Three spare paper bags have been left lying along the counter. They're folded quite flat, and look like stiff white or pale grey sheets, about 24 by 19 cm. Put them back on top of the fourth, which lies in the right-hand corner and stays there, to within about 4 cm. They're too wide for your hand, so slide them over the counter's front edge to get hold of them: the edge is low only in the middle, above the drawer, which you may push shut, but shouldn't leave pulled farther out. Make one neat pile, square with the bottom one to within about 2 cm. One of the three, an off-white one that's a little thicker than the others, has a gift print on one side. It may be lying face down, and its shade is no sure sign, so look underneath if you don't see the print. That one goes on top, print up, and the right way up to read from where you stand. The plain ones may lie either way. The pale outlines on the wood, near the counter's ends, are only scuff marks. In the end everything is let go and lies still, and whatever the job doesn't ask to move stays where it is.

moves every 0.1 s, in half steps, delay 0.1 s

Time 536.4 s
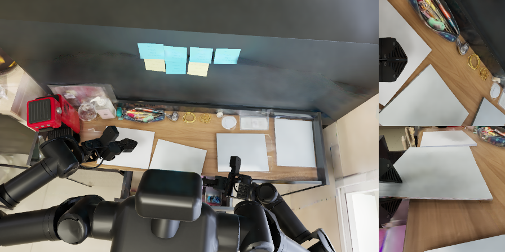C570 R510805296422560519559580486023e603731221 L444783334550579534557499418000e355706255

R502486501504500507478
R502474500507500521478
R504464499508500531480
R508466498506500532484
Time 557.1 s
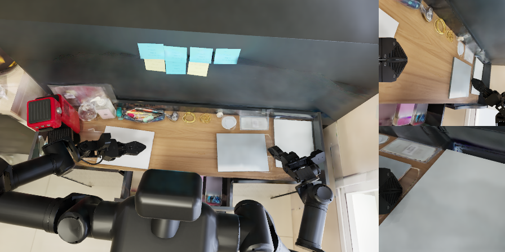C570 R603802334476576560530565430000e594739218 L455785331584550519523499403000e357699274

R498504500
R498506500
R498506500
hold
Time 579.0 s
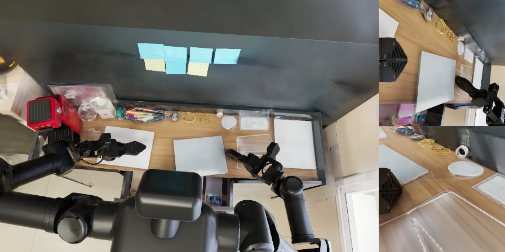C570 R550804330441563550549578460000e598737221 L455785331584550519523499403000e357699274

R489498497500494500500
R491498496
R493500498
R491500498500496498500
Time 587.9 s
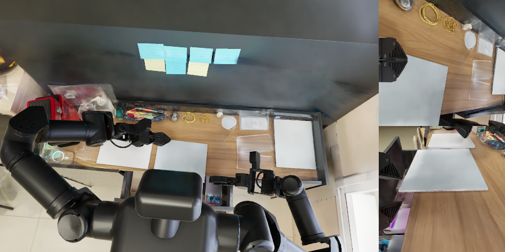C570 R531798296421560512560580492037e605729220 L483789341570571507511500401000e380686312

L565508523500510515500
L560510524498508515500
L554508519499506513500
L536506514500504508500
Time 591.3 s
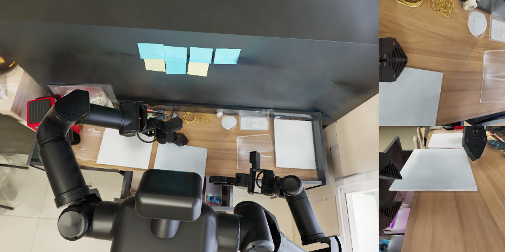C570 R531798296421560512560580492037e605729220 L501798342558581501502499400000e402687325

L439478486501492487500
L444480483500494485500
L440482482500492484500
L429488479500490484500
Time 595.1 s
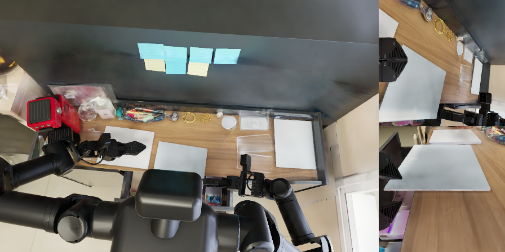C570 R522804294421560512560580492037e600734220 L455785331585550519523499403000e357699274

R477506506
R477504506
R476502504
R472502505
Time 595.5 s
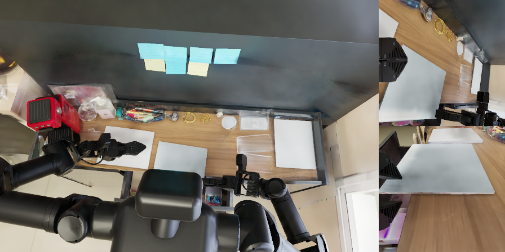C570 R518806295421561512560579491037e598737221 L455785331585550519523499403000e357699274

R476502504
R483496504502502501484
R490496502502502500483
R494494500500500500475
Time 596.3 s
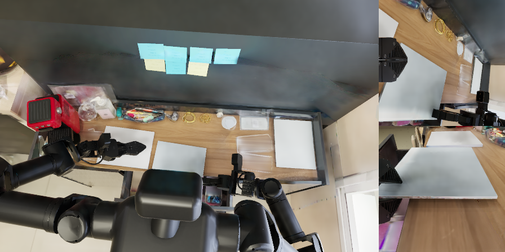C570 R513805296421560513559580491022e596739220 L455785331585550519523499403000e357699274

R504484499503500512479
R508476498503500522481
R508468498503500528483
R510466498503500530486
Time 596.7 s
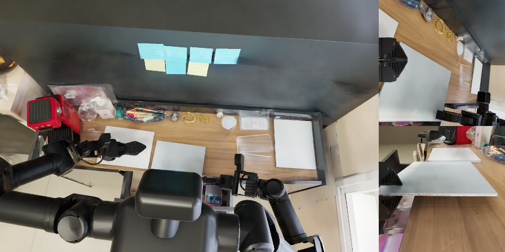C570 R512798296413547514547588494013e596738220 L455785331585550519523499403000e357699274

R508466498504500532489
R508476500502500526492
R506484500502502518495
R504494501502502508500
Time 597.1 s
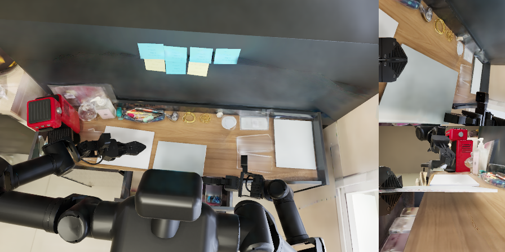C570 R513791295405526515526597497003e596738219 L455785331585550519523499403000e357699274

hold
hold
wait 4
R511494501499504502498
R523488500499508502498
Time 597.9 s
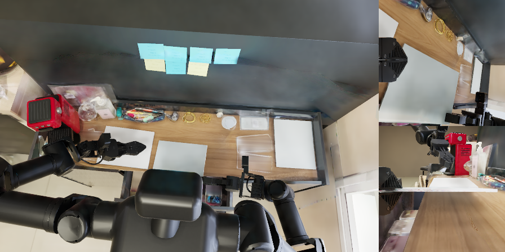C570 R514790296404524516524597497002e596737218 L455785331585550519523499403000e357699274

R529488499499512502498
R524488498499510502498
R522486499499510504498
R523484500499510504498
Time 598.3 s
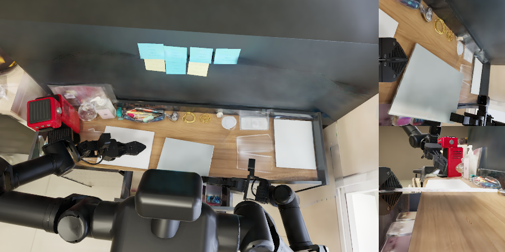C570 R519788296405523523522597494002e596735214 L455785331585550519523499403000e357699274

R524486498499510502498
R524486498499510502498
R524486498499510504498
R524486498499510504498
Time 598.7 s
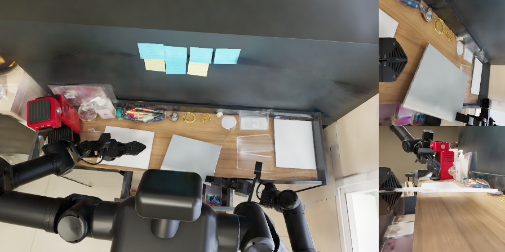C570 R525785296407520530519598492002e596732209 L455785331585550519523499403000e357699274

R520488499499510502498
R520488499499510502498
R524486498499510502498
R527486500499510502498
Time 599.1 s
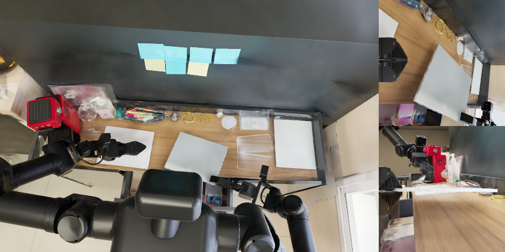C570 R530783296409519537516598489002e595729205 L455785331585550519523499403000e357699274

R525486500499510504498
R525486500499510504498
R527486500499512502498
R520490499499508502498
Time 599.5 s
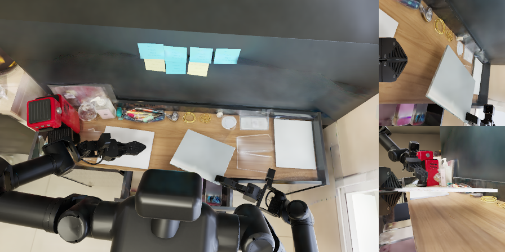C570 R534781296411517543513598487002e594727202 L455785331585550519523499403000e357699274

R518490500499508502498
R523488500497510505498
R527490500495512505498
R527490500497512505498
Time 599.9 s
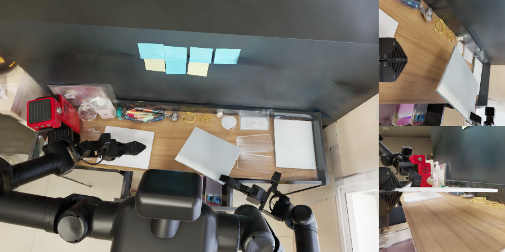C570 R539778296414515549509598485002e592725199 L455785331585550519523499403000e357699274

R527490500497512505498
R522490499497510505498
R522492499497510505498
R525490500495512505498
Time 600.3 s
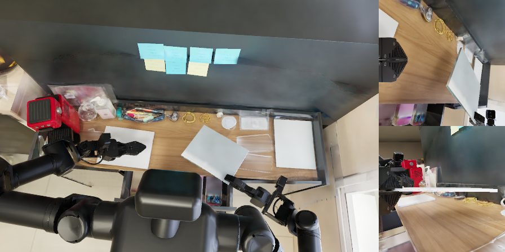C570 R544776296418513556504598483002e591723195 L455785331585550519523499403000e357699274

R527490501494514508498
R529492501494514508498
R525494500495510505498
R523494500495510505498
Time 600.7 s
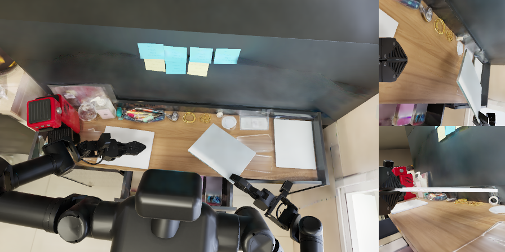C570 R549774297422511562498598479002e589721193 L455785331585550519523499403000e357699274

R525492502494514508498
R529492501492516510498
R527494500492514510498
R527494501492514510498
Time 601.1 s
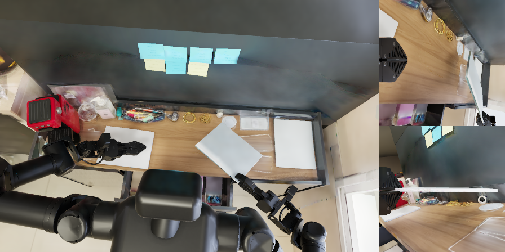C570 R555772297429509570488596475002e588718191 L455785331585550519523499403000e357699274

R527494501490514511498
R527494501490514511498
R521496501492512508498
R521496501494512508498
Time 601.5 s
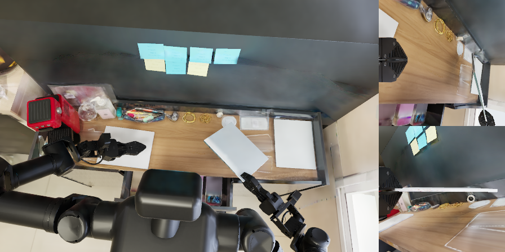C570 R560770298436508576478593472002e588716189 L455785331585550519523499403000e357699274

R521494501494512510498
R520496499492512510498
R518498500492510508498
R514498499494508508498
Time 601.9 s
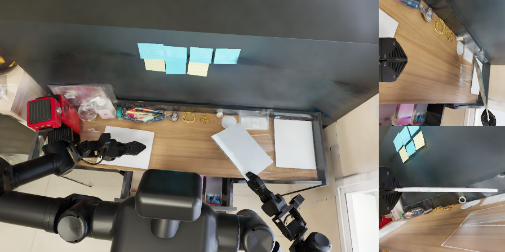C570 R565769299442507581470591470002e588714187 L455785331585550519523499403000e357699274

R512496499496506507498
R512498499495506505498
R510498500495506505498
R508496500495506505498
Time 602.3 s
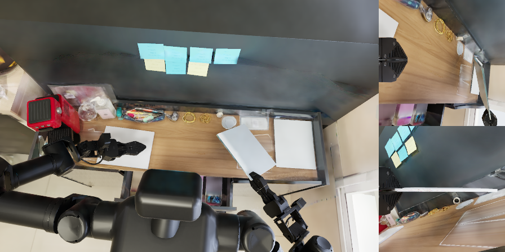C570 R568768299446508584464588469002e587711187 L455785331585550519523499403000e357699274

R506496500497506505498
R504496501497504505498
R504496501497504505498
R502496501
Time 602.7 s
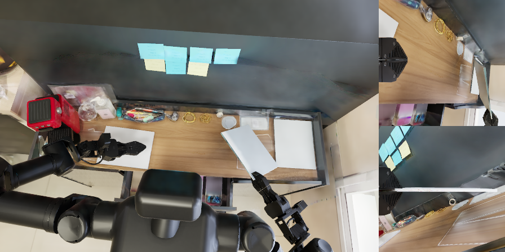C570 R570767299450508586460586469002e587710186 L455785331585550519523499403000e357699274

R502498501499502502498
R502498501
R500498500499502502498
R500496500497502505498
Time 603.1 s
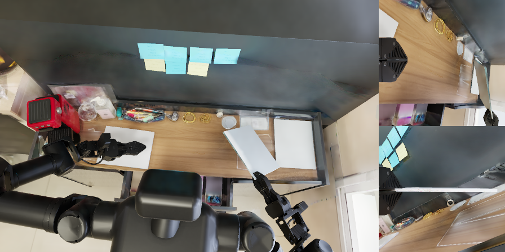C570 R572767299452508587458585469002e587709185 L455785331585550519523499403000e357699274

R500496500
R500498500499502502498
hold
R498498500499502502498
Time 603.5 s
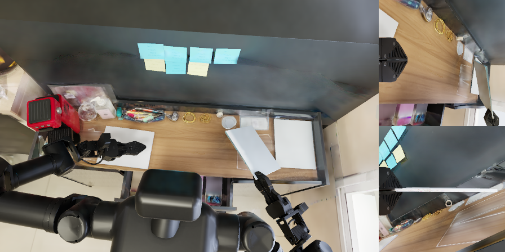C570 R573767299453508588456584469002e587708185 L455785331585550519523499403000e357699274

R500496502
R500496500499502502498
R500498500
R500496500499502502498
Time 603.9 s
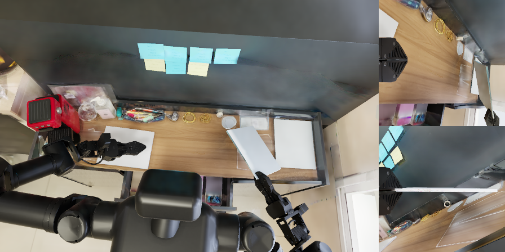C570 R574767299455509589454583469002e587707185 L455785331585550519523499403000e357699274

R502496501
R500496502499500502498
hold
hold
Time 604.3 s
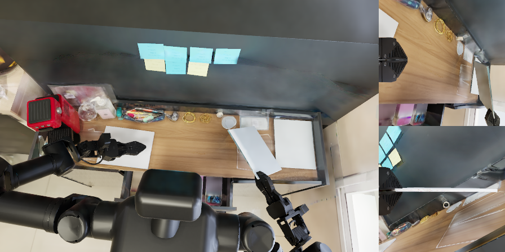C570 R574766299456509589453582469002e587707184 L455785331585550519523499403000e357699274

hold
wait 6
R510504500501504496498 L488502503499494502500
R518508500503506489498 L477504506497488503500
R522508499503506487498 L473500509497486503500
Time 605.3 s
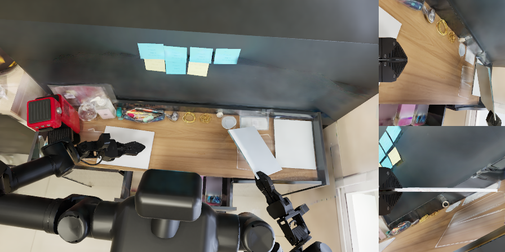C570 R575767299457510590455583469002e586707184 L453786331583551521525498403000e356701270

R523506500503506487498 L474498511499488502500
R523506500504506484498 L474496511499486502500
R523506502504508484498 L473498509497486505500
R523504502505508486498 L473500507497486503500
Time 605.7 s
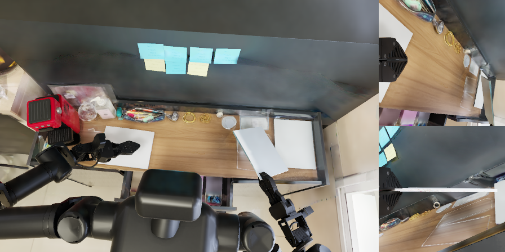C570 R579769299461513591463588472002e583708182 L447786332579554528535497406000e355705258

R523504500505506486498 L473500509499486502500
R523506500505506486498 L473504507497486503500
R525506502503508487498 L473502507497486505500
R525508500503508487498 L471500507497486505500
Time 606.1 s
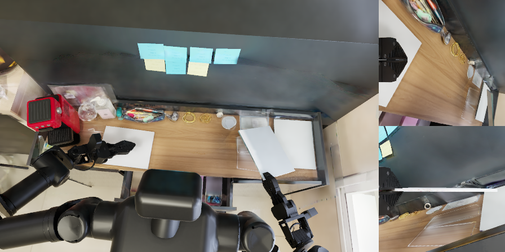C570 R584770299466514593470592475002e579710181 L442787334575557534544496410000e356707250

R523506500504506484498 L471500507497486503500
R523506500504506484498 L471502507497486503500
R523506502505508486498 L471504507497486503500
R523506502503508487498 L473502507497484505500
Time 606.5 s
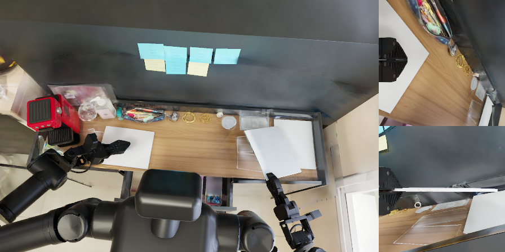C570 R588772299472515595480595478002e576712180 L436787335570559540553495415000e357708244

R521506503503506487498e495498497 L471502507497484505500
R523504502503506487498e500494498 L473500507497486503500
R519510501501506487498 L471502507497486503500
R520510507501508489498 L473502507497486503500
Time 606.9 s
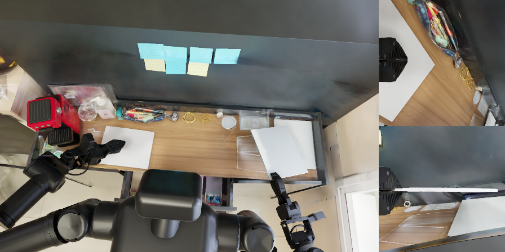C570 R593774300478516596488597481002e574713180 L430788337563562546562494422000e357708239

R522508513500508492498 L472504505497486503500
R520508516500508492498e505500503 L473502507497488505500
R523508517500508490498e507496502 L473502507497486505500
R518510516498506490498 L473500507499486502500
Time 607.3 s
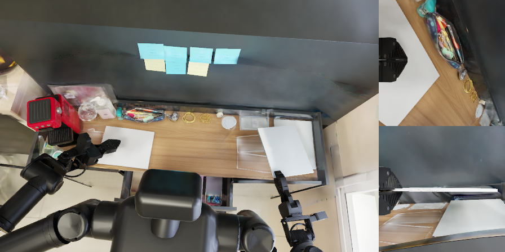C570 R598775302485518597494598481002e573714180 L424789338557565550570494428000e358707236

R511506512499504494498 L480502503498492500500
R512504514500506498498 L482502502499492502500
R515508519497508497498 L481502505497490503500
R518506522497508497498e512502505 L482502502497490503500
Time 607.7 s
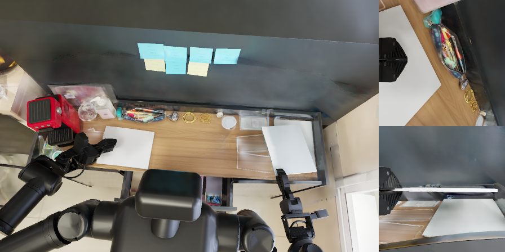C570 R601777305490521597498598479002e574715180 L420789339552567553575495434000e359707233

R516504523498508499498e516498506 L481502505499492502500
R514508521495506497498 L480502503499490502500
R514510521495506497498 L479502505497490503500
R517506525497508497498 L480502503497490503500
